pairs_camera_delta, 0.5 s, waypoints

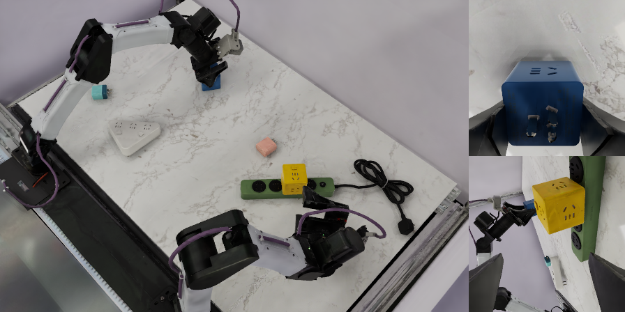R 171 118 1193, 13 -57 81, -11 80 59, 86. L -77 -251 1537, 45 36 82, 20 85 -48, 60. Camera 1175, 0 -56 -83

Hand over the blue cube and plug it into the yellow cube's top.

R: position x=-68 y=-142 z=-70 rotation rx=+1.8 ry=-20.6 rz=-4.5 grip=+1 | L: position x=-2 y=-4 z=-12 rotation rx=-0.9 ry=-0.3 rz=+0.2 grip=-41
